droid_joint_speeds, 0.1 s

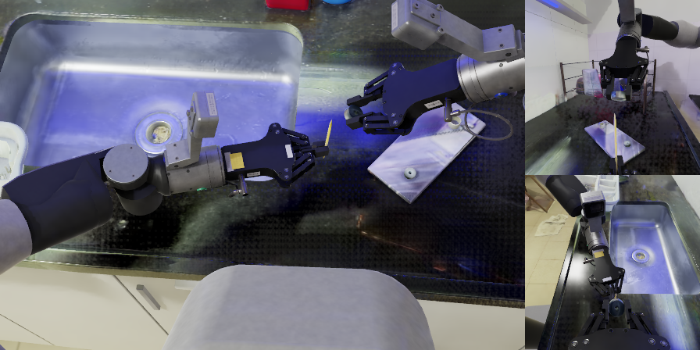R joints 91 60 -87 -98 65 28 54, 424 -55 172, 5 82 -58, 100 -8 -3, 22. L joints -80 52 114 -97 -75 -27 -28, 424 -10 78, 21 -97 -9, -98 -21 0, 2. Camera -3 7 858, 44 7 -89, 2 -100 -7

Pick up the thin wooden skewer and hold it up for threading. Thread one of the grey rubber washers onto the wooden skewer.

[0.00, -0.01, 0.02, 0.01, 0.06, -0.01, -0.04, 1.00, 0.00, -0.01, 0.00, 0.01, 0.00, 0.00, 0.01, 1.00]
